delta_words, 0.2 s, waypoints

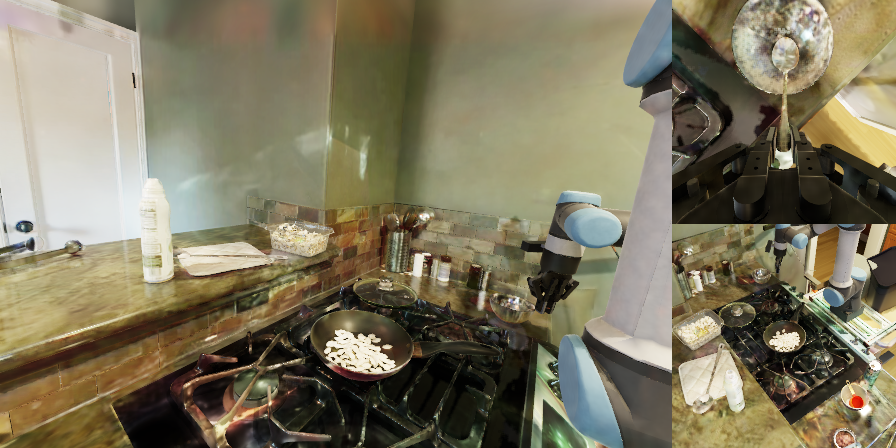R 578 311 668, 0 100 9, 99 -1 11, 15. Camera 414, 1 19 98, 100 -7 0

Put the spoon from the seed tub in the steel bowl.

R left 1 down 2 tipnear 1 tipleft 1 open 13
